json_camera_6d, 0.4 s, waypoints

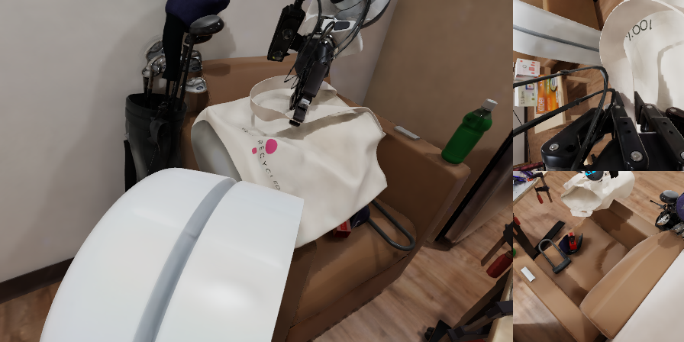R 79 -104 558, -29 90 -33, -24 27 93, 16. Camera 482, 9 -79 -60
{"arm": {"position": [0.079, -0.104, 0.558], "rotation": [-0.926, -0.352, -0.137, -0.240, 0.269, 0.933], "gripper": 0.016}}

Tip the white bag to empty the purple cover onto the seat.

{"arm": {"position": [0.048, -0.076, 0.580], "rotation": [-0.946, -0.299, -0.126, -0.199, 0.228, 0.953], "gripper": 0.000}}
